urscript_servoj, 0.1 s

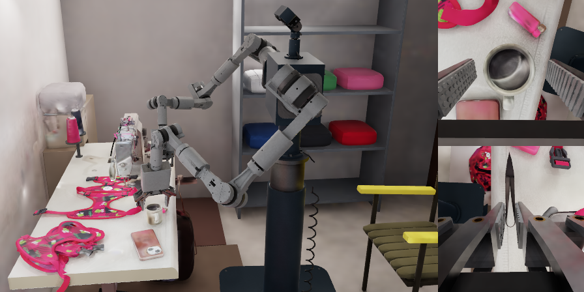R joints -53 80 67 -82 62 83 -52, 497 -72 72, -3 49 -87, 100 6 0, 12. L joints 46 91 -68 -87 -43 93 21, 512 180 68, 10 -36 -93, -96 -29 1, 79. Torso joints 103. Base. Camera 334 1683 846, -3 -94 -34, -100 4 0
servoj([-0.9288, 1.3922, 1.1763, -1.4348, 1.0830, 1.4402, -0.9104]) # right
rq_move(218) # right
servoj([0.7981, 1.5818, -1.1856, -1.5116, -0.7505, 1.6311, 0.3692]) # left
rq_move(6) # left
set_torso([0.103])
set_base([0.000, 0.000, 0.0000])

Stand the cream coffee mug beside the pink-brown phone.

rq_move(234) # right
servoj([0.7816, 1.5764, -1.1934, -1.5296, -0.7623, 1.6594, 0.3538]) # left
rq_move(0) # left
set_base([0.000, 0.000, 0.0001])
